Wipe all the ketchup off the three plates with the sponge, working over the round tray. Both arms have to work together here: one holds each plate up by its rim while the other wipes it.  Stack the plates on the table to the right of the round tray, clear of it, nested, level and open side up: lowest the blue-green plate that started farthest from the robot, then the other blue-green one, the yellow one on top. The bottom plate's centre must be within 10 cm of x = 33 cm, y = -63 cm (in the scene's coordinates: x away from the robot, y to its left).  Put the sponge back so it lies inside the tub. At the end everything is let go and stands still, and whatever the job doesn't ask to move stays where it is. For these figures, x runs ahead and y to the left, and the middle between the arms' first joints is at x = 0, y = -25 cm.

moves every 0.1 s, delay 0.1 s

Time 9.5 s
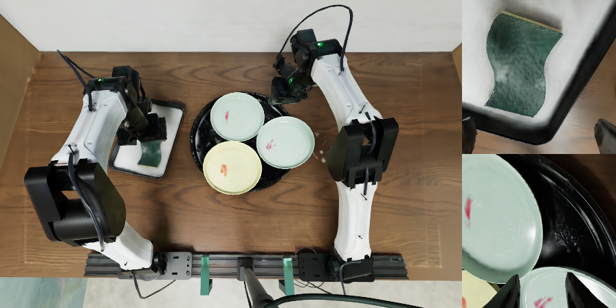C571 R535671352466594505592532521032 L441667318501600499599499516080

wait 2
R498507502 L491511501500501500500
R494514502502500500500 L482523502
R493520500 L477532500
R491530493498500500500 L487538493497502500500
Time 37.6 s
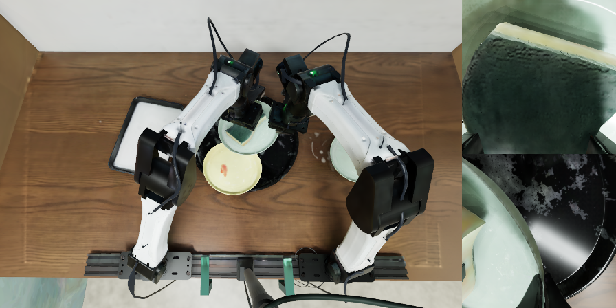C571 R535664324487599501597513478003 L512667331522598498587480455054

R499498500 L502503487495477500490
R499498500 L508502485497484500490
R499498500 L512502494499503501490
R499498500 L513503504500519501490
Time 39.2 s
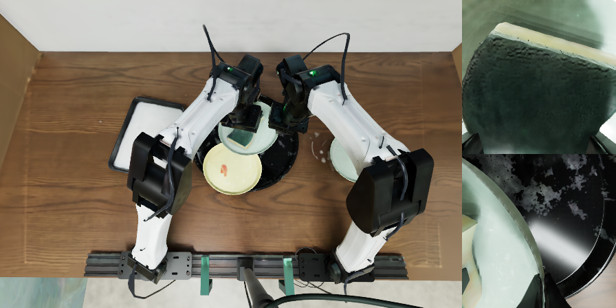C571 R535664324487599501597513478003 L513667328522598501593480470054

L508504517501530500490
L506511525502537500490
R502501500 L493519519499529500490
R502502500 L483521516499518499490
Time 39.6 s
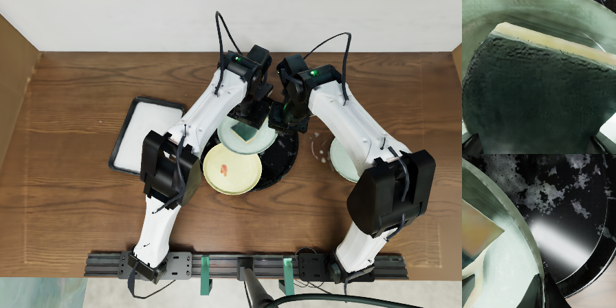C571 R535663324485599502597515479003 L516664331521598498583481447054

R502502500 L481516503497497499490
R502502500 L486514491496480499490
R502502500 L494503486495481500490
R498501499 L498491489494485501490
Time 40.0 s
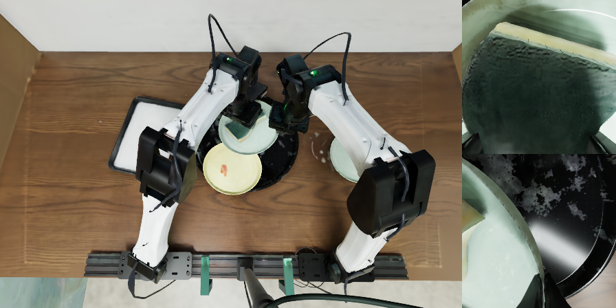C571 R535664324487599502597513479003 L511667332522598499582481447054

L499480494494492501490
L501468499497495501490
L502471505499497500490
L501485505498498500490
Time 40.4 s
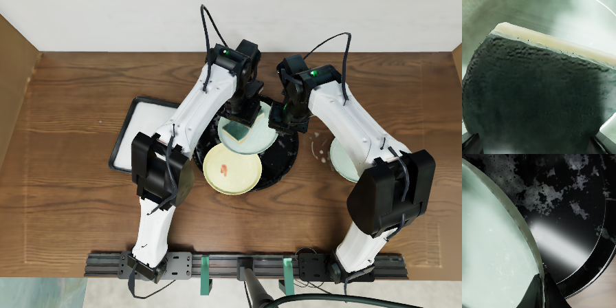C571 R535664324486599502597514479003 L510657329520598497587480455054

L500503505496498501490
L500514505496498502490
L500518505496498502490
L500516504496498501490
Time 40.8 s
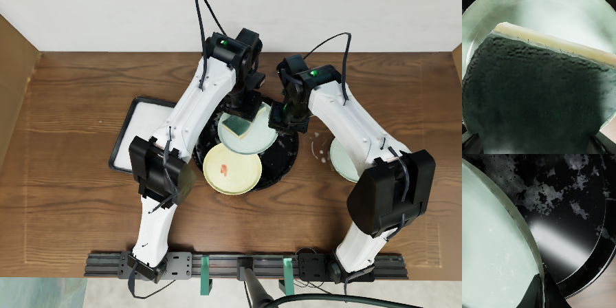C571 R535664324486599502597514479003 L510651329521598498587480455054

L499516503496498502490
L499516503496498502490
L499513503496499501490
L500507503
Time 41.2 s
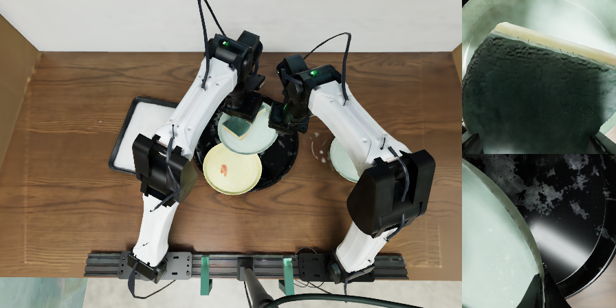C571 R535664324486599502597514478003 L510655330520598495588480456054

hold
L501498501
hold
hold
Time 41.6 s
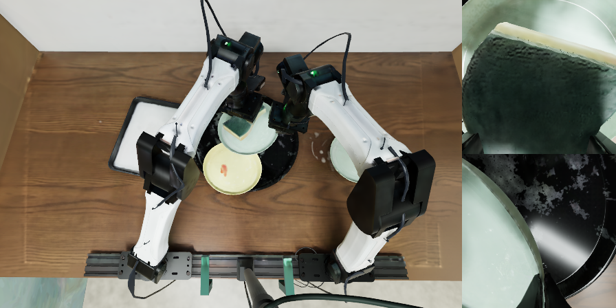C571 R535664324486599502597514478003 L511656330519598495588480456054

hold
hold
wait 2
R508501498500501501498
R516502496
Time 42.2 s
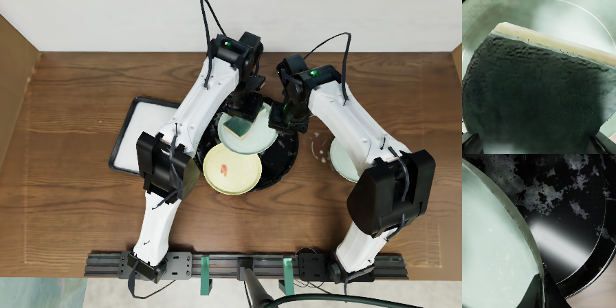C571 R535664324486599502597514478003 L511655330520598494588480456054

R537504490501503502498
R556501486502504503498
R571499483503504504498
R574499481503503505498
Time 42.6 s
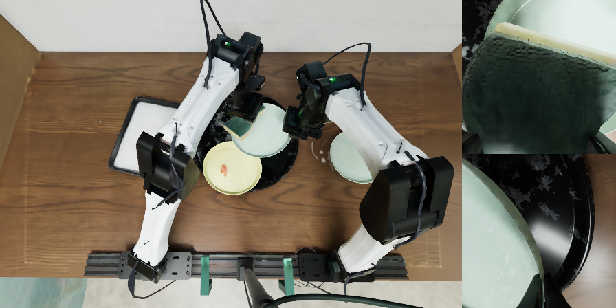C571 R548666321485599503595515471003 L511655330520598494588479456054

R575503479503502505498
R573505479503500506498
R572505479504499506498
R572504479504499506498
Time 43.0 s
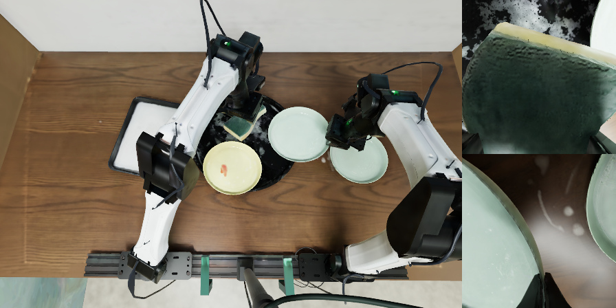C571 R576668315481598506590520461003 L511655330520598494588479456054

R571504479504499506498
R570505479504498506498
R570508480503498506498
R571509483504498507498
